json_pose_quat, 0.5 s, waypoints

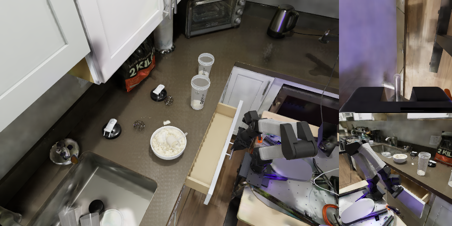R 135 -65 -120, 36 1 -93, -93 -1 -36, 10. Camera 199 600 928, 26 -56 -79, -90 -43 0
{"arm": {"position": [0.135, -0.065, -0.120], "rotation": [0.133, -0.698, 0.693, -0.127], "gripper": 0.010}}

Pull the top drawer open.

{"arm": {"position": [0.110, -0.065, -0.126], "rotation": [0.102, -0.704, 0.695, -0.105], "gripper": 0.000}}
